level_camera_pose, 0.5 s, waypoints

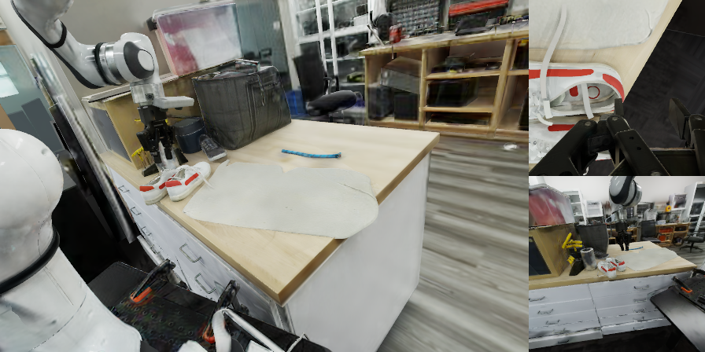R -381 270 760, -7 98 -21, -31 -22 -93, 46. Camera 431, -10 46 88, 98 21 0
R405567440493598479469478407046

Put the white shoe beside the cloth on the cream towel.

R402571447494597475483474405046
